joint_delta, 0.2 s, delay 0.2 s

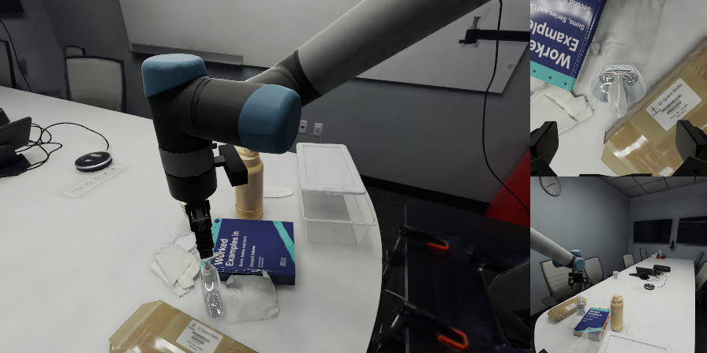R joints -180 -67 104 -127 -90 137, 582 129 237, 0 0 -100, -68 73 0, 85. Camera 351 392 597, 31 -77 -56, -92 -39 2

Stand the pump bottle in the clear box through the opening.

R500552534413500496475
